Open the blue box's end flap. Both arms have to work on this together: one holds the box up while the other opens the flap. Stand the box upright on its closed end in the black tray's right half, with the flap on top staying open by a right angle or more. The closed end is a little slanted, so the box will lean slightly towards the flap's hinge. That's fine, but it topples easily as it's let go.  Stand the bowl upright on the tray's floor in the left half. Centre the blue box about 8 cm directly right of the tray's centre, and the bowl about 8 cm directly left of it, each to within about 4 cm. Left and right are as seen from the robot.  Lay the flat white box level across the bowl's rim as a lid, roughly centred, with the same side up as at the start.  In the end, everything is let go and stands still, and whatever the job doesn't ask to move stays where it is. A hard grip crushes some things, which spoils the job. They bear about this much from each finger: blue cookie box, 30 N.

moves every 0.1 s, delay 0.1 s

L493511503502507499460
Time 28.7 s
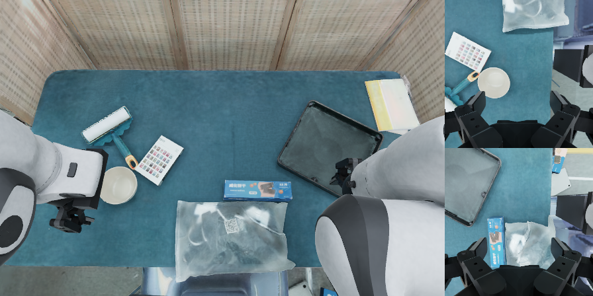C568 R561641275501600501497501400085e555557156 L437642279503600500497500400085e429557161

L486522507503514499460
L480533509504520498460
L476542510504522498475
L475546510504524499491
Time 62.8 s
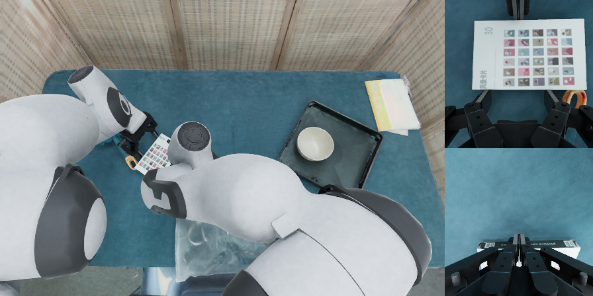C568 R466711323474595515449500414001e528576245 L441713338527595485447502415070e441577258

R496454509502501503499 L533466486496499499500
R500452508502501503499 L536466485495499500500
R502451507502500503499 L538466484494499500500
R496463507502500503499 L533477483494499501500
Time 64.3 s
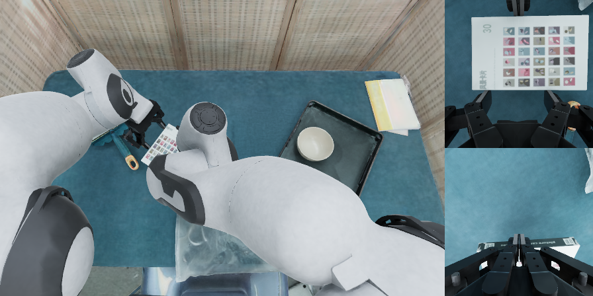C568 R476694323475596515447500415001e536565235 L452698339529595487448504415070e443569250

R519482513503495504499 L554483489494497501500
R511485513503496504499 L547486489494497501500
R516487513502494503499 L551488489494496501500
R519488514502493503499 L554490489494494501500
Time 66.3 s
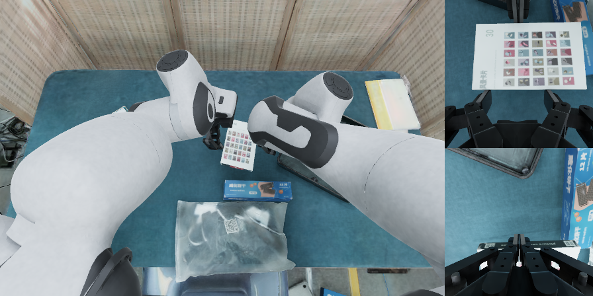C568 R534689330470595505483499401001e558560233 L505689336531595495482501402070e458568242

R523499518500489502499 L563508505499488499500
R526501519500488502499 L565508506499487499500
R521503518500488502499 L561508507499488499500e522519510
R524505518499488501499 L565507508500487498500e523520510
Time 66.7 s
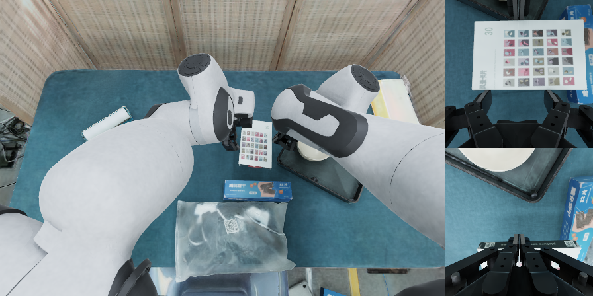C568 R545687332469595503492501400001e561560234 L516689335531595497492500400070e462569242

R526506518499487501499 L567507508500487498500
R520507517498488501499 L561506508500488499500
R523507516498487502499 L564506509500488500500
R526508516498487502499 L567506509501488500500
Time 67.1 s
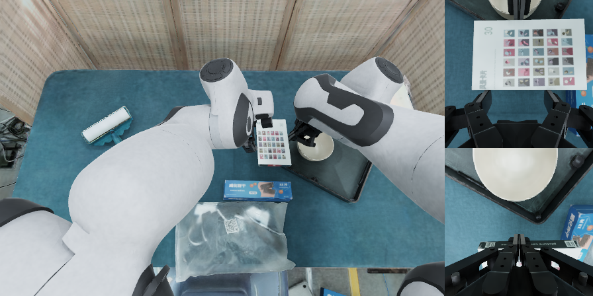C568 R557687335469595501502501400001e565562236 L528689335533595500502499400070e466571242

R520508514498488502499 L561505510501489500500
R523509513498489502499 L564506511502490500500
R525510513498489501499 L565507511502490501500
R514510511497491501499 L554506512502492501500
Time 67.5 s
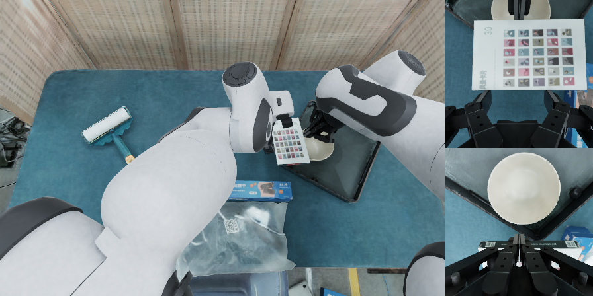C568 R569687337469595498511502401001e569564238 L540689335533594502511498401070e471575242

R514512510497493502499 L554508513503494501500
R514513509497494502499 L554509514503495501500
R507512508497494502499 L547508513503496501500
R508513507497495502499 L548508513503497501500
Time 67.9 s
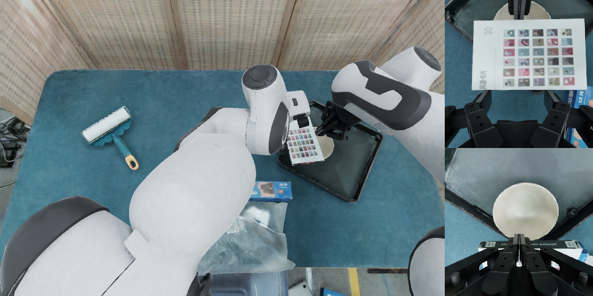C568 R578688339469595497515502401001e572567241 L550690335533594503516497401070e475578243

R506513505497496502499 L546508512503497501500
R505513505497496502499 L545508511502498501500
R500512503496496502499 L540507510502498501500
R498512503496497502499 L538506510
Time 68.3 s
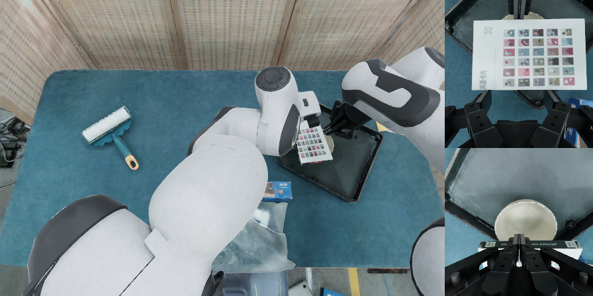C568 R585689340470595498516502401001e575569242 L556691336533594504517498401070e479582244

R496512502496497503499 L536506509502498501500
R495511502497496503499 L535505509502498501500
R495511501497496503499 L535505508502498501500
R495511501496496503499 L535505508502498501500
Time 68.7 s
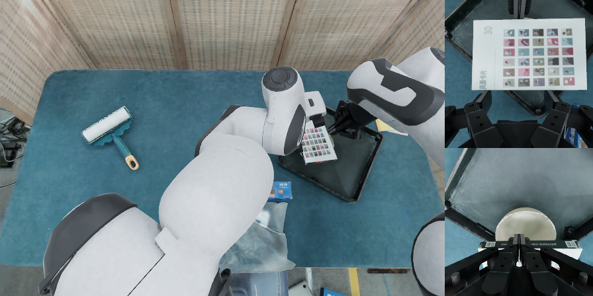C568 R588690341470595498516503401001e576570243 L560692337533594504517498401070e480585244

R495511501496497503499 L534505508502498501500
R494511501496497503499 L533504508502498501500
R491511501496497502499 L531504507502498501500
R488510500496496502499 L528503507502498501500
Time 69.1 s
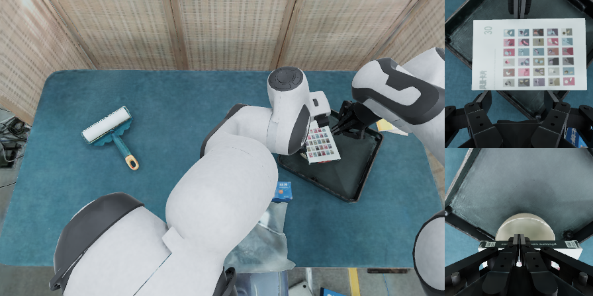C568 R591690341470595498516503401001e577571244 L563693337533594503516498401070e482587245

R486510500496496502499 L526503507502498501500
R485509500496496503499 L525502506502498501500
R485509500496496503499 L524502506502498501500
R485509499496496503499 L524502506502498501500
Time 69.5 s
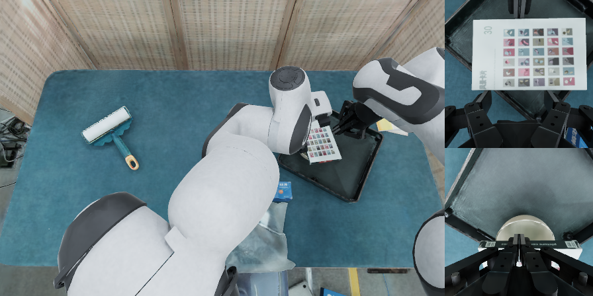C568 R592690341470595498516502401001e577571244 L563693337533594503516498401070e482587245

R485510499496497503499 L525502506502498501500
R485510499496497503499 L525502506502498501500
R488515500496497503499 L528508506503498501500
R491520500496497503499 L531513507503497501500
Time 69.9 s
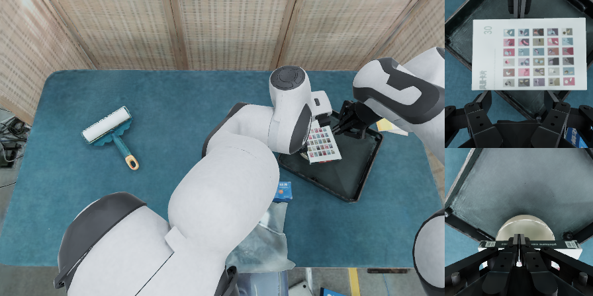C568 R592690341470595497516502401001e577571244 L563693337533594503516497401070e482588245

R491520500497497503499 L531513507503497501500
R492522501497497502499 L532514507503497501500
R491521502497497502499 L531513508503498500500
R491520502497497502499 L530512509503498500500
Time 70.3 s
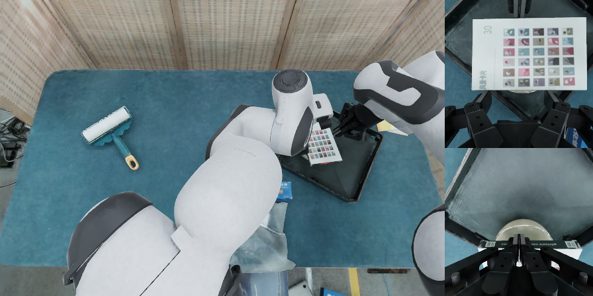C568 R593693340470595497516502401001e578572245 L565696337532595502516497401070e483590246

R489520503498497502499 L529511509503498500500
R489520502498496502499 L528511509503497500500
R488520502498496502499 L528511508503497499500
R487520502497497502499 L527511508503497499500
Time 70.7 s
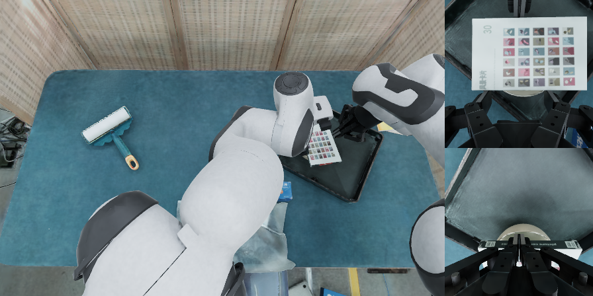C568 R594696341470595497516502401001e579574247 L565699337531595502516497401070e485592247

R487518501497497502499 L527508508503497499500
R487515502498497502499 L527505508504497499500
R487513502498497502499 L527503508504497499500
R487512501498497502499 L526503508504497499500
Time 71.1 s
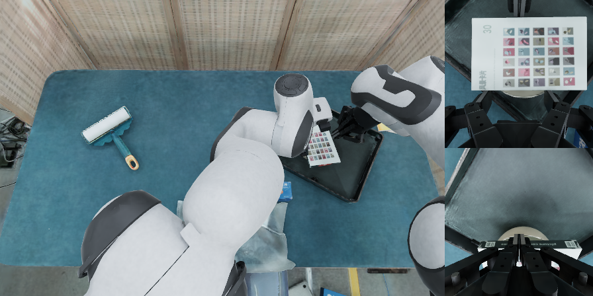C568 R594698341470595496516501401001e579575247 L565701337531595502516497401070e485593247

R487512501498497502499 L526503507504497499500
R487512501498497502499 L526503507504497499500
R487512501498497502499 L526503507504497499500
R487512501498497502499 L526503507504497499500
R494510502498497502499 L517502506504497499500
R501508504498497502499 L507501504504497499500
R507504504498497502499 L499498503504497499500
R513500504497497502499 L490494500503497499500
R519492505498498502499 L485485497
R525485507 L481476494
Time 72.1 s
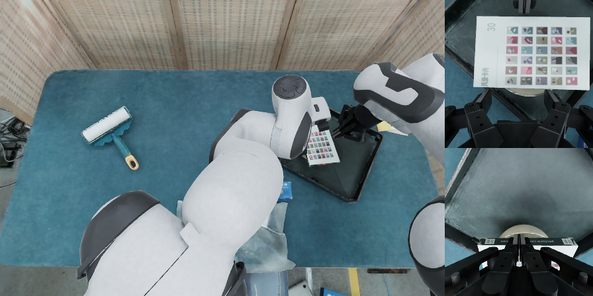C568 R594696341468595495517500402001e580575247 L564700338532595505518500402070e484592246

R524478504 L478467493501502500500
R520473500 L476462494502505501500
R507474489499500499499 L473463495503510504500
R495476479499501499499 L469466496504514506500
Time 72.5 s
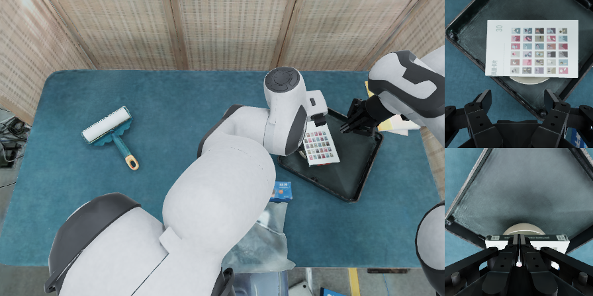C568 R598689342467594495517501401001e580574246 L560691339533594507516501401070e480585244

R483486470499502499499 L468474498504516508500
R474494462499504499499 L469480499505517509500
R470499461499505499499 L471485500505517509500
R468503461500506499499 L473488500505517509500
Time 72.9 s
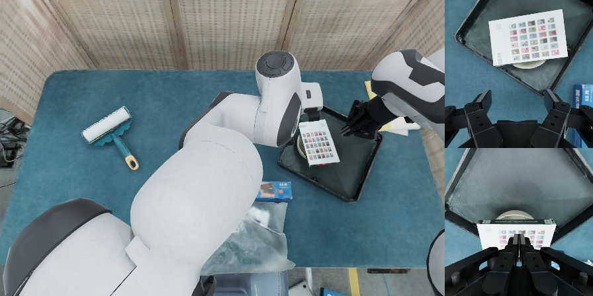C568 R593683335466594494517500401001e577567240 L552681339531595507501507400070e476578242

R468503462500507499499 L474488501505516509500
R468503463500507498499 L474488501505516508500
R478502473501505498499 L479491500503512507500
R478502473501505498499 L478490500503512507500
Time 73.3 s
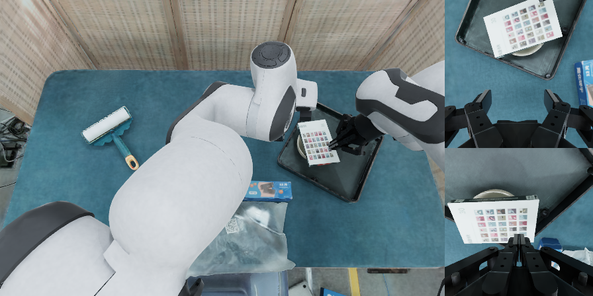C568 R583684324465594495512499401001e572561232 L546677340527596507485512402070e473575241

R476501473501506498499 L477489501504513508500
R472502469501507498499 L475487502505515508500
R479502476501505498499 L479490501504512507500
R477501475501505498499 L478490501504512507500
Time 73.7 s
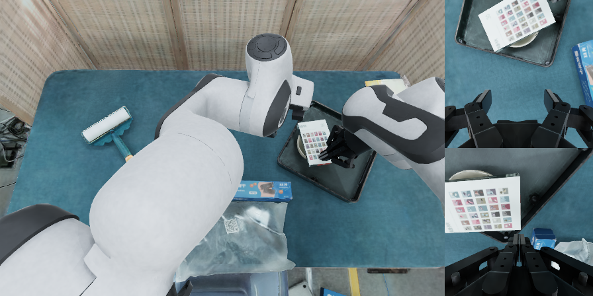C568 R575684316465594496508499400001e568557225 L541673342524597508472515405070e470572240

R475500474501505498499 L477489501504513508500
R472500471501506499499 L474488501505515509500
R479500477501505498499 L479490501504511507500
R478500476501505498499 L478489501504511507500
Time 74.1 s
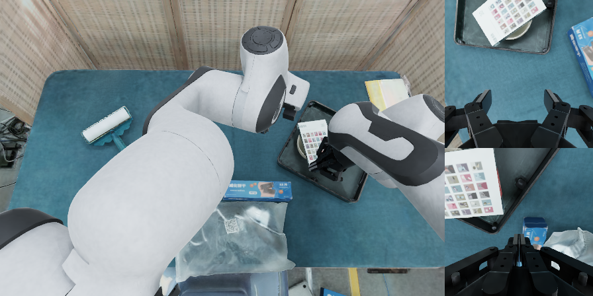C568 R567685308464593497505499400001e564554219 L537670343521597510460518410070e468570239

R476499475501506498499 L477488501504513508500
R473500473501506498499 L475488502505514508500
R479499478501505498499 L479490501504511507500
R481499480501504497499 L480491501503510507500
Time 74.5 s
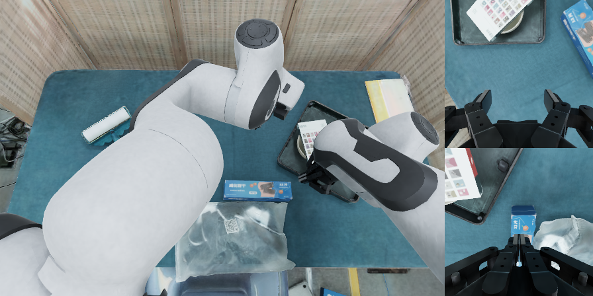C568 R559685300464593498501499400001e560551212 L532666344519597512449520417070e466568238

R485498484501504498499 L482493500503509507500
R487499487501504498499 L483493501503508507500
R488499489501504498499 L484494501503507506500
R490499492502503498499 L486495500502506506500
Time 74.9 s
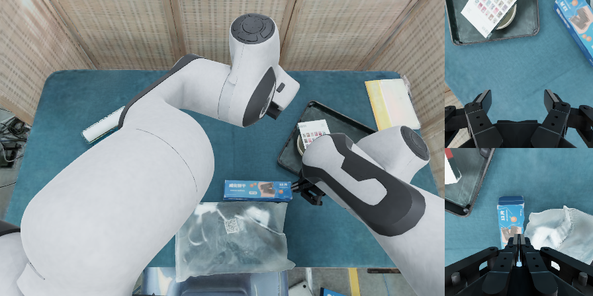C568 R553685294464593499499498400001e557550207 L528663344517598513441521422070e464566236

R492499494502503498499 L487496500502505505500
R493498496501503498499 L488497500502504505500
R494498496501502498499 L488497501502504505500
R494498497501502498499 L488497501502504505500
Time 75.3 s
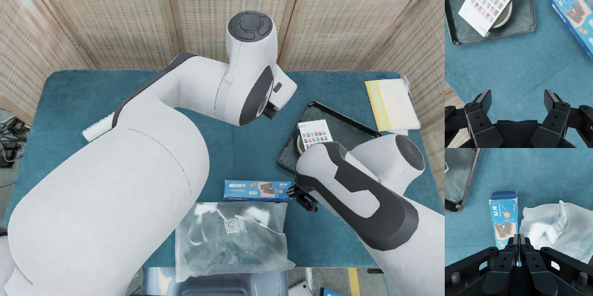C568 R550685291464593500497499400001e555550203 L527662344517598513437521425070e463565236

R494499497501502498499 L488497501502504505500
R496499499501502498499 L489498501502503505500
R498499501502502498499 L491499500501502505500
R499498503502502498499 L492499500501501504500
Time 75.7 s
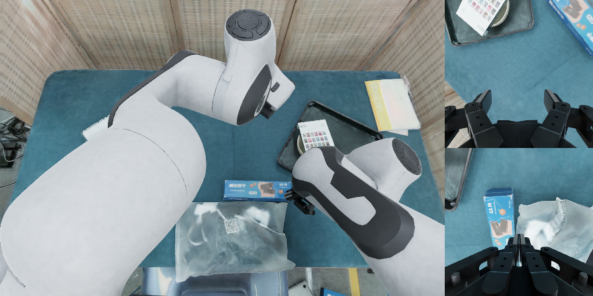C568 R548685289464593500497498400001e555549202 L526661345516598514435521427070e462565235

R500498504502502498499 L493500500501501504500
R500498504501502498499 L493500500501501504500
R500498504 L494500500500500503500
R500499503 L496499500
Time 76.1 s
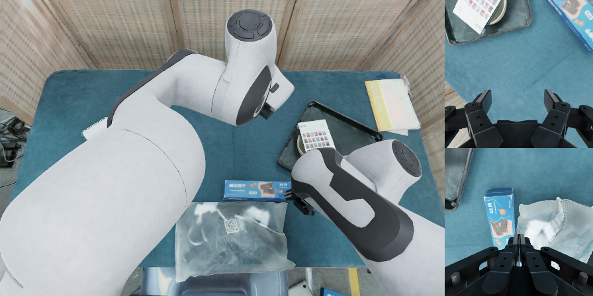C568 R548685289464593501496499400001e554549201 L524661345514598514433520428070e462565235

R500499502 L498499500
hold
hold
R502500500
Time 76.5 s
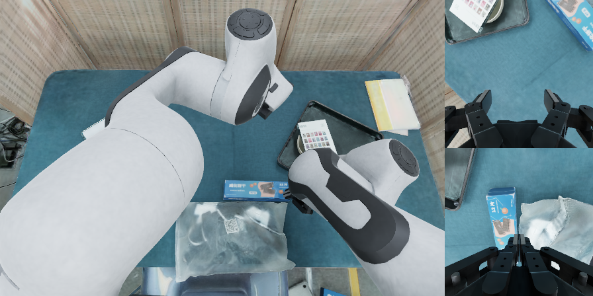C568 R548685290465594502495500400001e554549201 L523661345513598514433519428070e462565235

R502500500
R502500500
R502500500
R502500500
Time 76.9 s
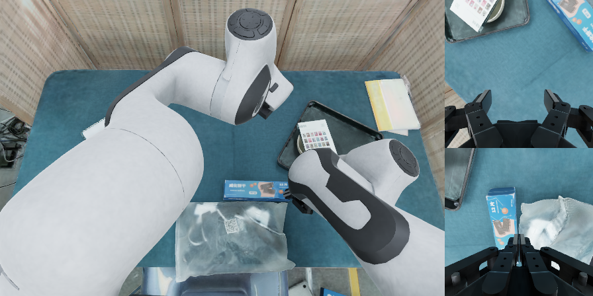C568 R548685290465594502494500400001e554549201 L523661345513598514434519427070e462565235

R502500500
hold
hold
hold
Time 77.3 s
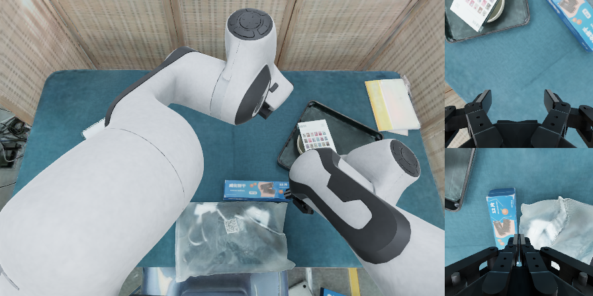C568 R548685290465594502494500400001e554549201 L523661345513598514434519427070e462564235

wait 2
R511510497 L491493503503508502500
R522520494500498500499 L481485505505515505500
R531529491 L473478507507521506500
R537537491500497500499 L467474507507524506500
R529539493499497500499 L463474505507526507500
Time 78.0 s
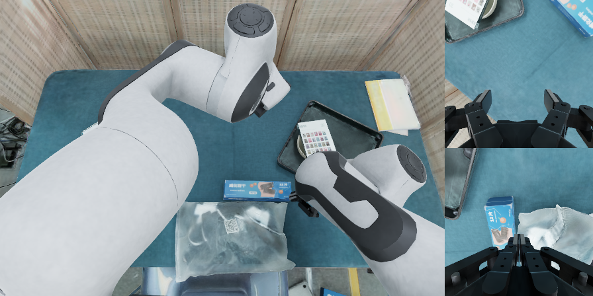C568 R554688288466594502494500400001e555549202 L520657347510598518425519437070e460563234

R519539497499497501499 L461475503507526507500
R506536501 L462476502507526507500
R498534503 L463477502507526507500
R493531506 L464477502508527507500
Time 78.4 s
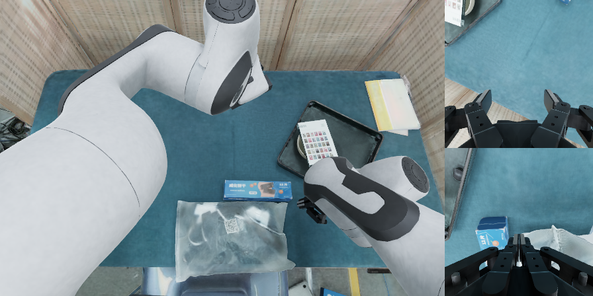C568 R560696285467594501496499400001e558551209 L510649350507597523410516459070e455560231

R490530508 L464477503508527507500
R488530509 L465477504509527507500
R487530509 L465477505509526506500
R489526510 L466478505509526506500
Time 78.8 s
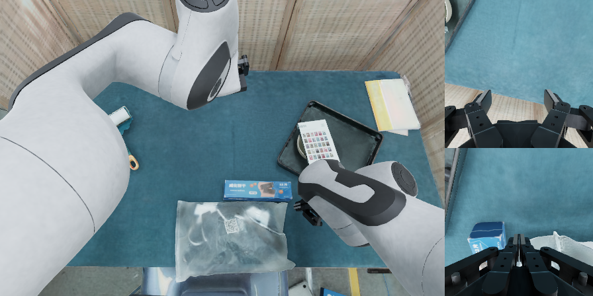C568 R559702284467594500497499400001e560552215 L500641351505596528402510484070e449556227

R491522511 L466478505509527507500
R494516515501498502499 L466478505509527507500
R495512519501497502499 L466477506509527507500
R496510523501496501499 L475485503507519504500
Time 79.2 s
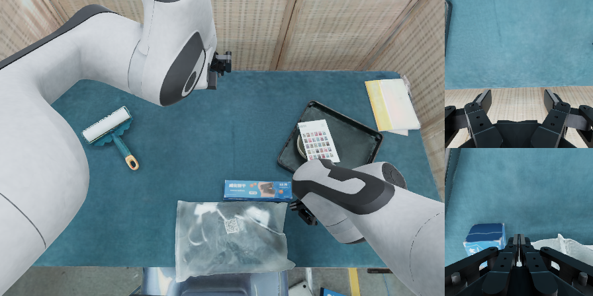C568 R557706286467594500498499400001e561554220 L490634354506594534400503509070e445554224

R496510524501495501499 L484492501505512502500
R496511524500494501499 L493499499503507501500
R497512523499493501499 L498502499502505500500
R498512518498494501499 L499503500502504500500
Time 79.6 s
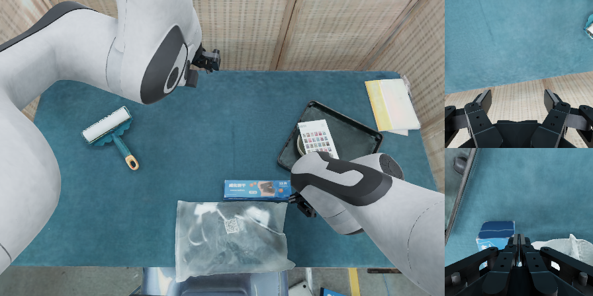C568 R557706291467594501501501400001e562555222 L485630354507593536402500520070e442553221

R498512515498496502499 L499502501502504500500
R500507507498498502499 L499501500502503500500
R502501501
R507489498
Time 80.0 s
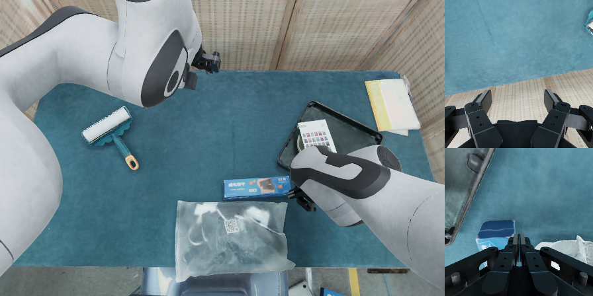C568 R556706294466594500504501400001e563556224 L486631354508592537403499523070e442553221

R510477498 L498499499
R502466503499498499499
R493460509
R478462514500498497499
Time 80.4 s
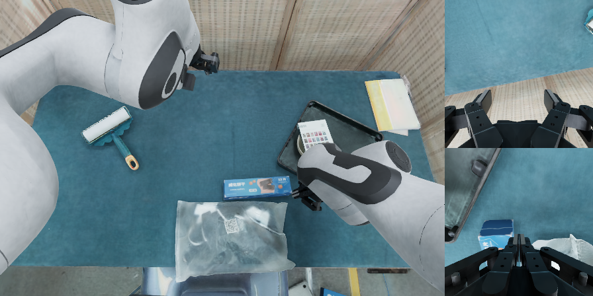C568 R558700294466594498506500400001e562554220 L485631354508592538403499523070e441553220

R469468516500497496499
R465477516500496496499
R472487511499497498499
R477491510499498499499
